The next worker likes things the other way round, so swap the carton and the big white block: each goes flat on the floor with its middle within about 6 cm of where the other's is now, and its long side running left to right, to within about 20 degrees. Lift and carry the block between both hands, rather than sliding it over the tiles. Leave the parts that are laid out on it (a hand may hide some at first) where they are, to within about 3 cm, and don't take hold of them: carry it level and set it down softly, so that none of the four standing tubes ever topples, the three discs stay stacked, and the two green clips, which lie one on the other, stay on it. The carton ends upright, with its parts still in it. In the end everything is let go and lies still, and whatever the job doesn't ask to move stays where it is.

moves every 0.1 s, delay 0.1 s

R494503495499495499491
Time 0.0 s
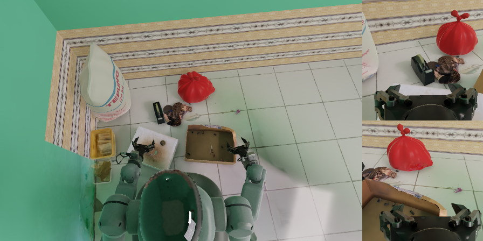C570 R577838344478559577596501527097e563785199 L438836345514559580599499484097e417781195

R488506490499489498491
R484509486498484497493
R483512483497483497500e537486499
R482512482497482497500e537486501
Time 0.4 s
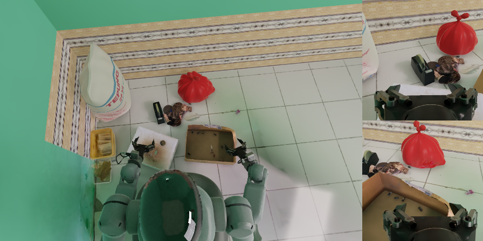C570 R571839341467561572591499542089e569783199 L438836345514559580599499484097e417781195

R481513481497481496500
R481512482497481496500
R480512482497481497500
R481511483498481497500
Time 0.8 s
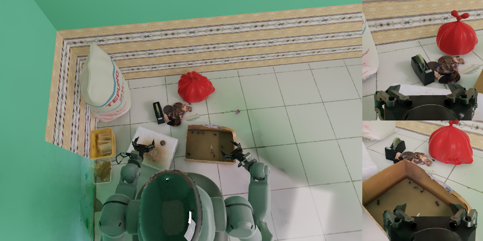C570 R562844333452565559577498564089e582779200 L438836345514559580599499484097e417781195

R482511483498481496500
R482511483497481496500
R481511483497481497500
R481511483498482497500
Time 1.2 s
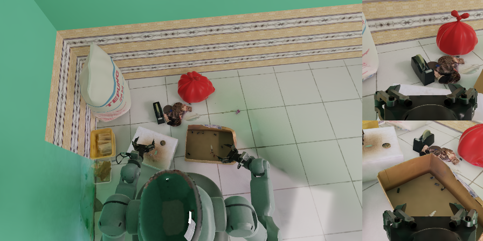C570 R555847328442568545560497580089e590776205 L438836345514559580599499484097e417781195

R481512482498482497500
R480511482497481497500
R481511483497481497500
R482512483498481497500
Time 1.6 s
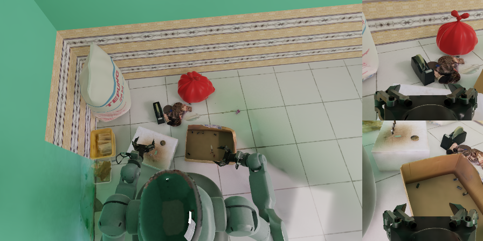C570 R545852321435572524533499594089e596775213 L438836345514559580599499484097e417781195

R482514482498481497500
R484520484498485497500
R486525487498489498500e504500520
R491529491498494499500e502501515
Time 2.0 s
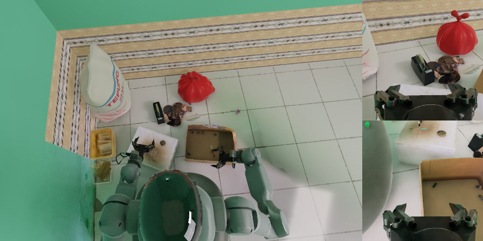C570 R538858315434575507511500599089e598776222 L438836345514559580599499484097e417781195

R498528495
R500525497
R498520498
R498515499
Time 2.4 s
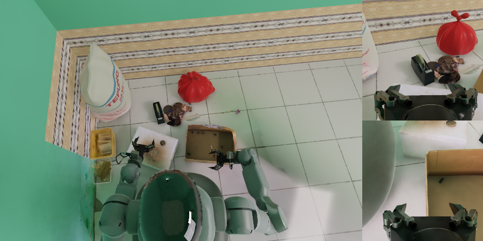C570 R537868313435575504507501600089e598777226 L438836345514559580599499484097e417781195

R499510499
R499508500
R499508500
R499508500
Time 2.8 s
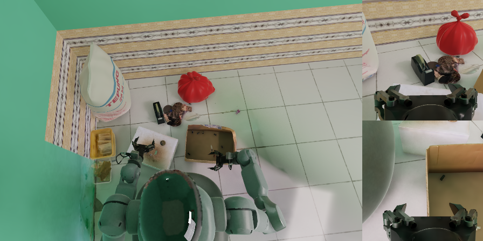C570 R537872313434575504507501600089e596778227 L438836345514559580599499484097e417781195

R499508500
R499508500
R499507500
R499504500
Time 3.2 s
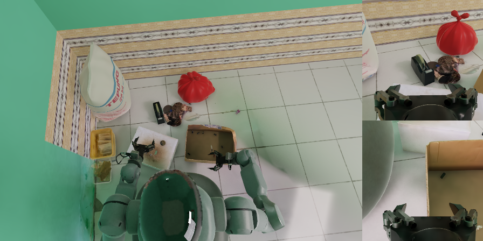C570 R537875313434575504507501600089e595779228 L438836345514559580599499484097e417781195

hold
hold
hold
R499500500500500500460
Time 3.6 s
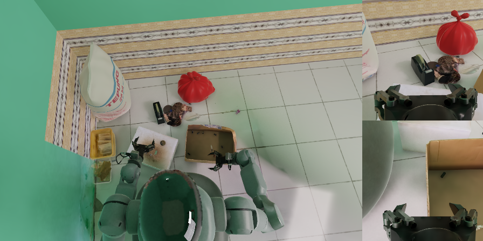C570 R536875313434575504507501600089e595780228 L438836345514559580599499484097e417781195

R499500500500500500460
R500500500500500500460
R500500500500500500460
R500500500500500500460
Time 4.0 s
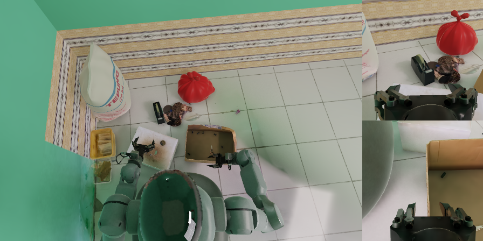C570 R536875313434575504507501600043e595780228 L438836345514559580599499484097e417781195

R500500500500500500463
R500500500500500500479
R500500500500500500494
R500501498500500500495
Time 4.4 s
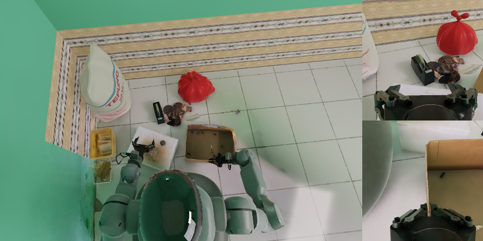C570 R536875314434575504507501600005e595780228 L438836345514559580599499484097e417781195

R500501498
hold
R500494498
R500488498
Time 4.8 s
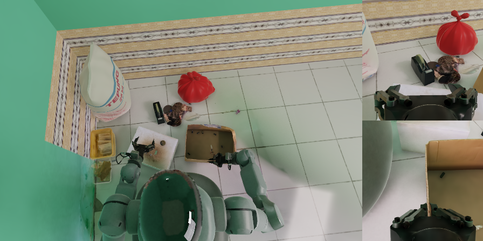C570 R536875314434575505508500600005e595779227 L438836345514559580599499484097e417781195

R500477499
R501468501
R502471504
R501477506
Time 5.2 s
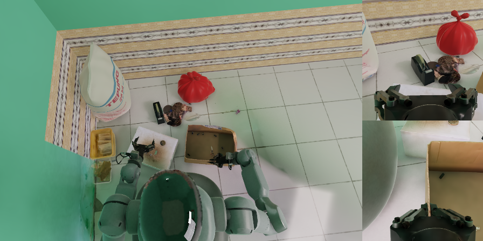C570 R536867312434575503507502600004e597777225 L438836345514559580599499484097e417781195

R501487504
R500493504e506495502
R501497504e505497503
R501498503
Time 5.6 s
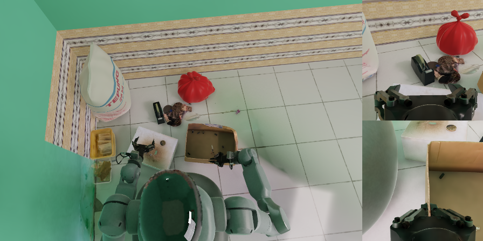C570 R536863312434575503507502600004e599776224 L438836345514559580599499484097e417781195

R500497504
R500497504
R500498504
R500498503
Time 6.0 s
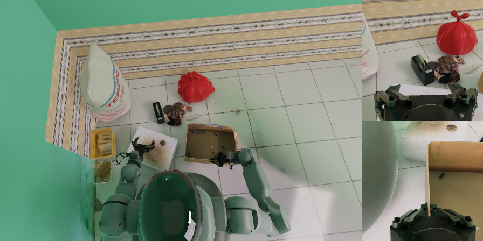C570 R536863312434575504507501600004e600775225 L438836345514559580599499484097e417781195

R500499502
hold
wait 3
R509500501500502500497
R518500502500505500497
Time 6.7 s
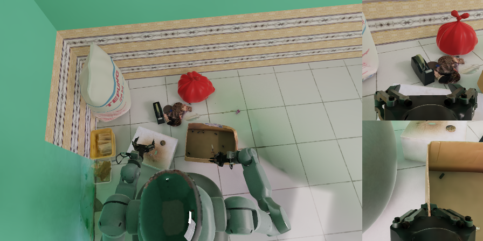C570 R536862313434575504508501600004e600775224 L438836345514559580599499484097e417781195

R531502502500508499497
R538502502500509499497
R540502503500510499497
R540502503500510499497
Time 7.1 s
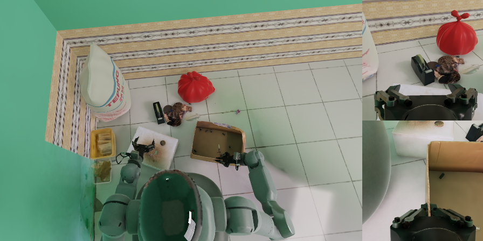C570 R547862314435575512518500598004e602772220 L438836345514559580599499484097e417781195

R540502502500510499497
R541502503500510499497
R527502501500506499497
R527502501500506499497
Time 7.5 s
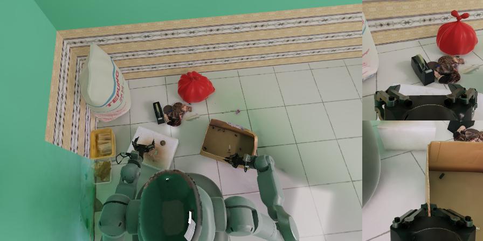C570 R562862315438575521531499595004e605769216 L438836345514559580599499484097e417781195

R531501502500508500497
R541503502500510499497
R528502501500507499497
R527502500500507499497
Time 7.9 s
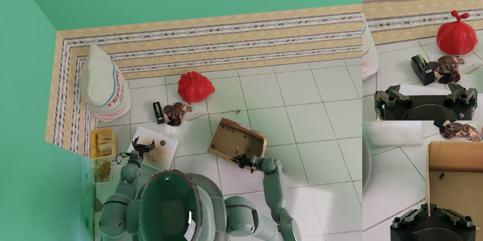C570 R574862316441576528540498591004e605767213 L438836345514559580599499484097e417781195

R532501501500508500497
R541503501500510499497
R528502501500507499497
R526502501500506499497
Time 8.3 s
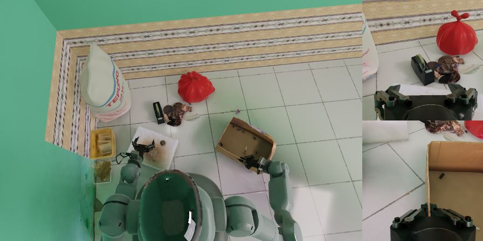C570 R586863317444576534550498586004e606765212 L438836345514559580599499484097e417781195

R531501502500508500497
R541502502500510499497
R528502500500507499497
R527502500500507500497
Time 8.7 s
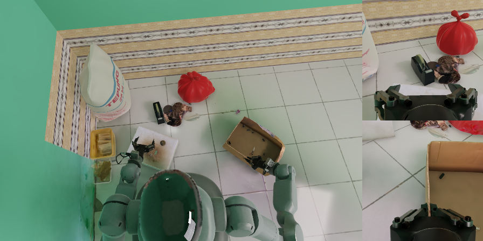C570 R597863318449576541559497581004e606765211 L438836345514559580599499484097e417781195

R532501501500508500497
R540503501500510499497
R527501501500507499497
R527502501500506500497
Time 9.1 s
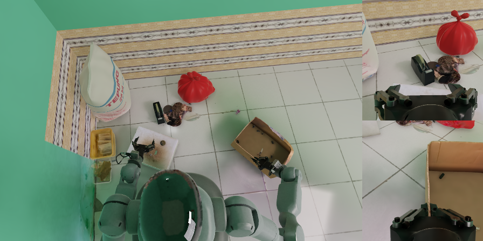C570 R609863318454576546567496574004e606764211 L438836345514559580599499484097e417781195

R532502502500508500497
R541503502500510499497
R527502501500507499497
R519510501500504500497
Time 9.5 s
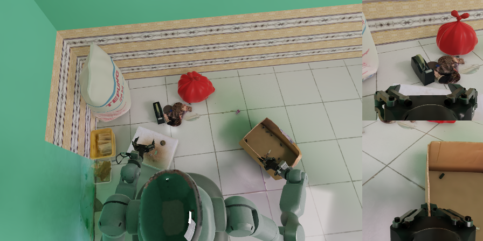C570 R621863319459575551575495567004e607765213 L438836345514559580599499484097e417781195

R515517500500503500497
R515521498499503500497
R511519496
R509515497499502500497
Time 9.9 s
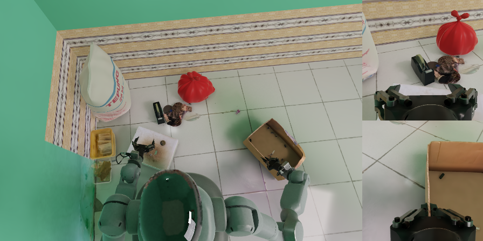C570 R627868320461575554577494564004e607767217 L438836345514559580599499484097e417781195

R505510497
R502510497
R500510498
R500511498
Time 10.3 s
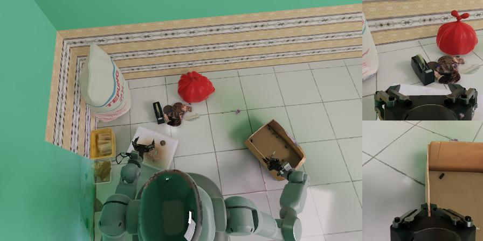C570 R629872320462575554578494563004e606768220 L438836345514559580599499484097e417781195

R499511497
R499510498
R499510498
R499507498
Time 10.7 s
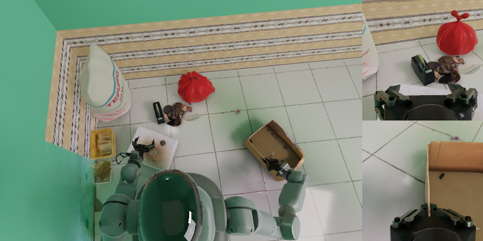C570 R629875320462575554578494563004e606769222 L438836345514559580599499484097e417781195

R499504497
R499503497
R499503497
R500503496
R500503497
R499503497
R499502497
R499502498
R500502498
R499501498
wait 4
R500500499500500501540 L500500500500500500491
R500499499500500501540 L500500500500500500491
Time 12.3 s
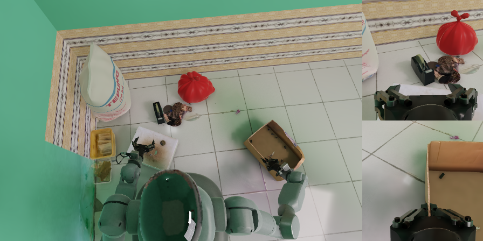C570 R629876320462575554578495562006e605770222 L438836345514559580599499484096e416781195

R501489501500500500540 L499501500500500500494e482496503
R501477504501500500540 L498502500499501499500e476495504
R502465506502500499540 L497504499499502499500
R502458507502500499535 L497504500499502498500
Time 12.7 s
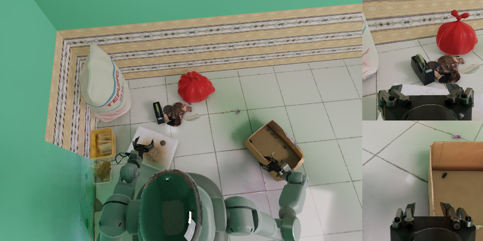C570 R628872318462576553578497562060e606768219 L438837345515559579599498483089e411780196

R501455507502499499520 L494504500499502498500e481496505
R502469508502499499508 L495502501e481496505
R490476507501501501500 L494503501499501499500
R476477505499503503500 L497505500498502497500
